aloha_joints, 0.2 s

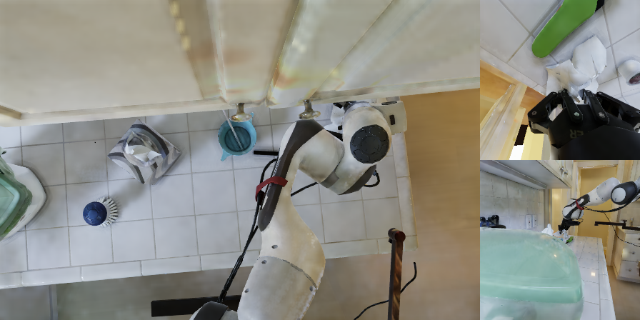R joints -27 63 -11 -56 13 145 -2, 744 -490 49, 35 -25 -90, 60 80 1, 32. Camera 559 -164 1058, 7 -1 -100, -7 -100 1
[-0.474, 1.102, -0.184, -0.979, 0.229, 2.539, -0.042, 0.37]

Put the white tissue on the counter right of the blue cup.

[-0.479, 1.108, -0.177, -0.971, 0.227, 2.540, -0.041, 0.00]
